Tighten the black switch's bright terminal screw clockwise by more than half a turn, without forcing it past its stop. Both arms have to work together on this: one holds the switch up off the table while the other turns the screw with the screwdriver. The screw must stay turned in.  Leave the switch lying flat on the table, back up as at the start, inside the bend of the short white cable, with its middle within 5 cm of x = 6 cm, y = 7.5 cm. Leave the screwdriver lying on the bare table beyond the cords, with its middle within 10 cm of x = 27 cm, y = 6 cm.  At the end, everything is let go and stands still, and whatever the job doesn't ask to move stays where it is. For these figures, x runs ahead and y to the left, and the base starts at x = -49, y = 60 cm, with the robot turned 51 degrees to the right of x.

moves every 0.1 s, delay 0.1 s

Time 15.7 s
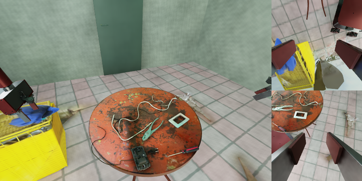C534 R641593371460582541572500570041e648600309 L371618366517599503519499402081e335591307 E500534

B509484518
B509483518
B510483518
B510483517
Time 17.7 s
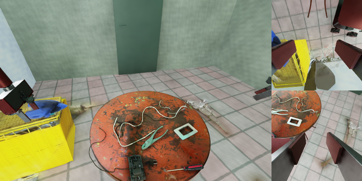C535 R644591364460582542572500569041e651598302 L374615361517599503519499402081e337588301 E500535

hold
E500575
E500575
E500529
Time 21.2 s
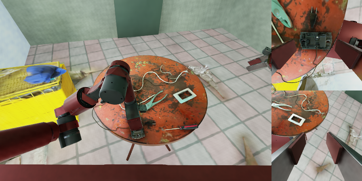C548 R632598372453580538557494582041e651605305 L503632321516599503519500402080e434612315 E500549

R455543481504481504500e501536471
R450543473503480506500e501536468
R447541465502480508500e501535465
R446537458501480510500e501532462
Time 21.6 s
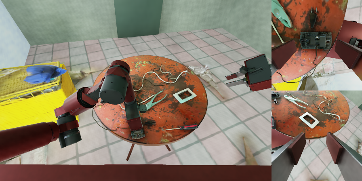C548 R612616363438573527531491595041e652620292 L503632321516599503519500402080e434612315 E500549

R447532452500482513500e502529461
R451526448499484514500e501526460
R456519447497485514500e501522462
R461512450496487515500e501517466
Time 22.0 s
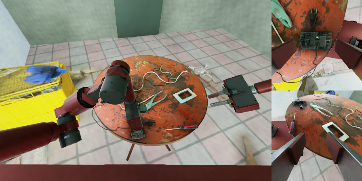C548 R589629342420559508506495600041e652632276 L503632321516599503519500402080e434612315 E500549

R468507456496490514500e501514469
R476503463496493511500e501510474
R484501473497495508500e501506481
R491500485499497505500e501503489
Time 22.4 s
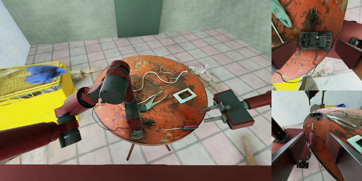C549 R577631325410543493492500600041e653638264 L503632321516599503519500402080e434612315 E500549

R497500494e500501496
hold
hold
hold
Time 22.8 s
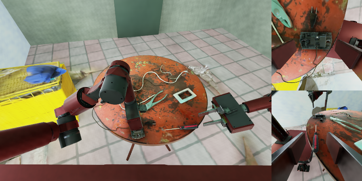C549 R575632322409540491490500600041e653639261 L503632321516599503519500402080e434613314 E500549

hold
R495503500 L501503501
R490507499 L501507501
R489508498 L501509501500501500500e507514487
R490507498 L501508501e511517483
R491507498 L502508499
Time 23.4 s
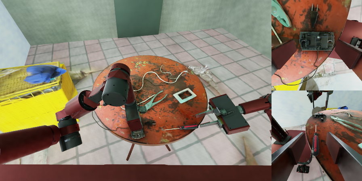C549 R572634322409540491490500600041e651640261 L503635321516599503518500402080e435616312 E500549

R493506498 L502506500
R495506499 L501505500
R496507500 L500506500e509512485
R497507499 L500506500e512514482
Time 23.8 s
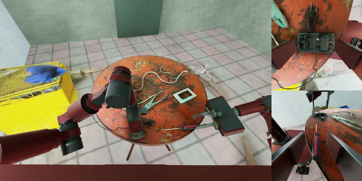C549 R569637321409540491490500600041e650641259 L504638322516599503518500402080e436618309 E500549

R498506499 L501505498
R498506500 L500504500
R498505500 L500504500
R498503500 L500503500e509508488
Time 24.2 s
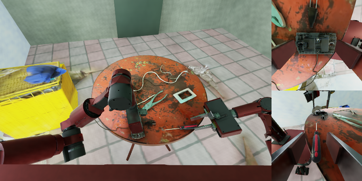C549 R568640321409540491490499600041e649642258 L504640321516599503518500402080e439622305 E500549

R499503500 L500503500e512509485
R500504500 L501503498
R500504500 L501502499
R500504500 L500502500
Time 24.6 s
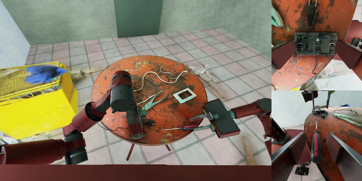C549 R567641321409540491490499600041e648643258 L504641321516599503518500402080e441625301 E500549

R500503500 L500503501e507506490
R500503500 L500503500e509506487
R500502500 L501502499
R500502500 L501501500
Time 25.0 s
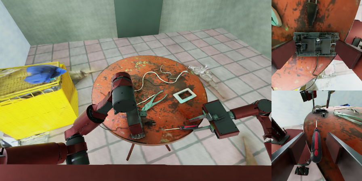C549 R567643321409540491490499600041e648643257 L504643321516599503518500402080e443627298 E500549

L500501500
R500502500 L500501500e507504491
R500503500 L500502500e508505489
R500503500 L501502499
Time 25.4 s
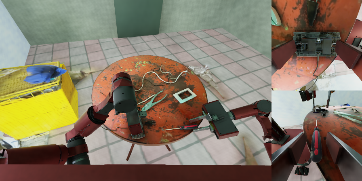C549 R567644321409540491490499600041e648643257 L504643321516599503518500402080e444628296 E500549

R500502500 L500502500
R500502500 L500502500
R500503500 L500502500e506503492
R500502500 L500502500e507504490
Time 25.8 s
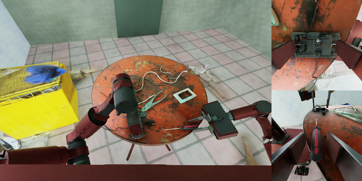C549 R567645321409540491490499600041e648643256 L504644321516599503518500402080e445628295 E500549

hold
hold
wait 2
R500501500
R500503500
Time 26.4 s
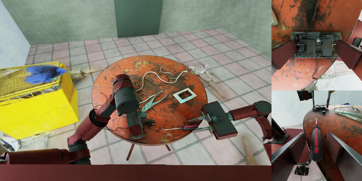C549 R567645320409540491490499600041e648643256 L504645321516599503518500402080e446629292 E500549

R500502500
hold
Le504501495
R500500500500500500460 L500499500500501500460e504501495
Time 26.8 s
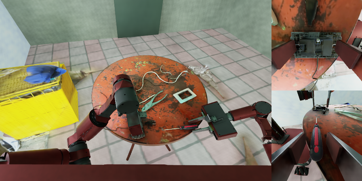C549 R567646320409540491490500600041e648643256 L504645321516599503518500402080e446629292 E500549

R500500500500500500460 L500500499500500500460
R500500500500500500481 L500500500500500500460
R500500500500500500481 L500499501500500500460
R500500500500500500481 L500499500500500500460
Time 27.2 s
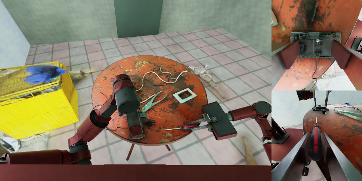C549 R567646321409540491490499600019e648643256 L504645321516599502518500402060e447630291 E500549

hold
hold
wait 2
R500494501 L500498500
R500488501 L499495501
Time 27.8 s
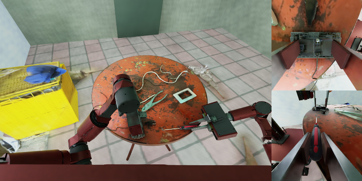C549 R567646321409540491490500600019e648643256 L504645321516599502518500402060e448630291 E500549

R500486501 L499494501
R499485500 L500494501
R499485500501500499490 L500494502
R499486501 L499494501500501500490e508498495
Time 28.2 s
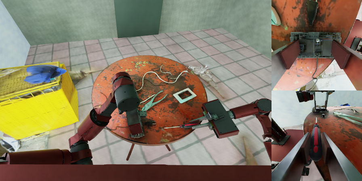C549 R567641321409541491490500600019e648643258 L503643322516599502518499402060e449629292 E500549

R499486501 L499494501e509498494
R499487500501500500490 L500495501
R497489503504499499490 L499493501
R493490505507499498490 L499491501
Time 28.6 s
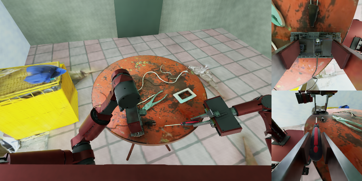C549 R566636321410542492490498599019e648642261 L503641322516599502517499401060e451628291 E500549

R492489505507500498490 L499491502500501500490
R492489505507500498490 L499491502
R492490505507499498490 L499491502
R491491506507499498490 L498492504500501500490
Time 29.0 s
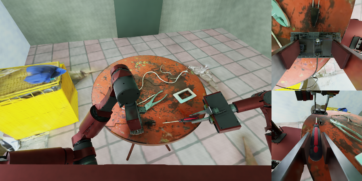C549 R563631323411545495489488599019e648641265 L502637323516599502516499401060e452625292 E500549

R490491507508499497490 L496493506500502500490
R490492506508499497490 L495494507
R491492506508499497490 L495494507500502500490
R494494504506499498490 L497496504
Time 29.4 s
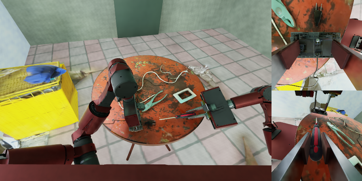C549 R559628326413549500487477596019e646640270 L501634325516599502514499401060e452623295 E500549

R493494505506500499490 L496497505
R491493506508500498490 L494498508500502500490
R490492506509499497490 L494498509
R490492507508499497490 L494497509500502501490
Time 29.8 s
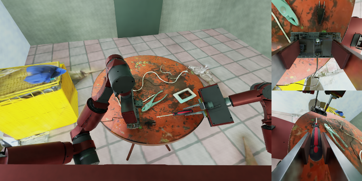C549 R556625328415552505485467593019e645639273 L499633328516599501511499401060e451622297 E500549

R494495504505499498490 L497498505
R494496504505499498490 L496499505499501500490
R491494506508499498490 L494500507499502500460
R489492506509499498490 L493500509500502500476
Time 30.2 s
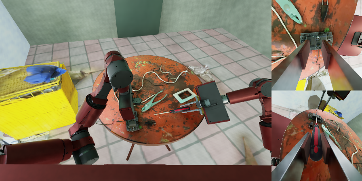C549 R552623331417555509482459589019e643638277 L497633331516599500508498400015e449621299 E500549

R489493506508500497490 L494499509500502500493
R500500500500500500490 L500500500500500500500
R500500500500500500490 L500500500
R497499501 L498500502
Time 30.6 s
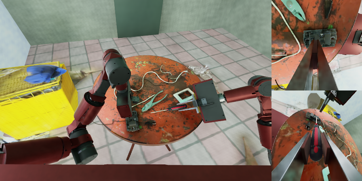C549 R550622332418556512481453586019e642637280 L495633333515599499507498400000e447621301 E500549

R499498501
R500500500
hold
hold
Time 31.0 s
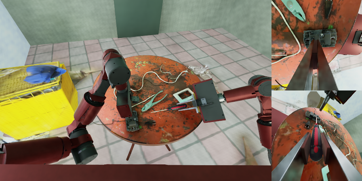C549 R549622332419556513480452585019e642637280 L495633333516599500507498400000e447621301 E500549

L502500499500500500540
L503501497500499500540
L503501496500498500540
L504502496500498500540
L504502496500498499523
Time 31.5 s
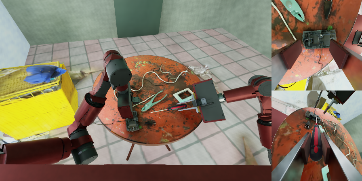C549 R549622332419556513480452585019e642637280 L496633333515599500508499400057e448621300 E500549

L503501496
L503501496501498500500
L504502496
L502505498
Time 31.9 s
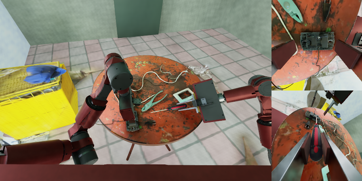C549 R549622332419556513480452585019e642637280 L497634331516599501511499401080e449622298 E500549

L500507499
L500507500
L500507500
L500507500
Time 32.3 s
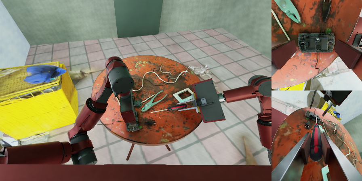C549 R549622332419556513480452585019e642637280 L498637330516599501512499401080e448624297 E500549

L500506500
L500504500
L500503500
L500504500
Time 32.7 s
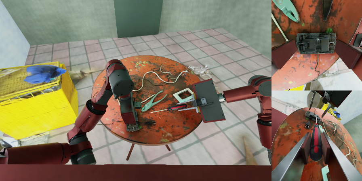C549 R549622332419556513480452585019e642637280 L498639330516599501512499401080e447625296 E500549

L500504500
L500503499
L500503500
L500503500
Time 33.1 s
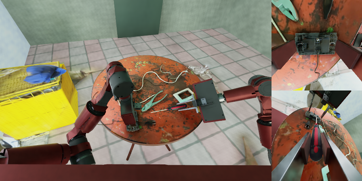C549 R549622332419556513480452585019e642637280 L498641330516599501512499401080e446626296 E500549

L500503500
L500503500
hold
L500501500
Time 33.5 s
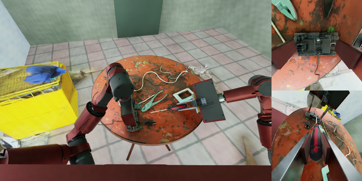C549 R549622332419556513480452585019e642637280 L498642330516599501512499401080e446627296 E500549

L500502500
L500503500
L500503500
L500503500
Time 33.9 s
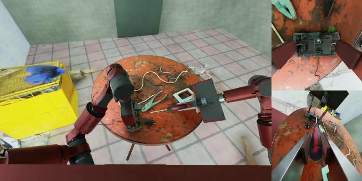C549 R549622332419556513480452585019e642637280 L498643330516599501512499401080e445627295 E500549

L500503500
hold
hold
hold
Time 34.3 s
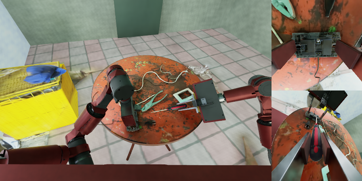C549 R549622332419556513480452585019e642637280 L498644330516599501512499401080e445628295 E500549

hold
hold
L500501500
L500503500
L500502500
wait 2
L500500500500500500460
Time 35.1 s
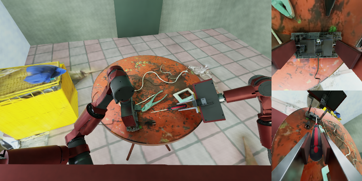C549 R549622332419556513480452585019e642637280 L498645330516599501512499401080e445628295 E500549

L500500500500500500460
L500500500500500500460
L500500499500500500460
L500500500500500500460
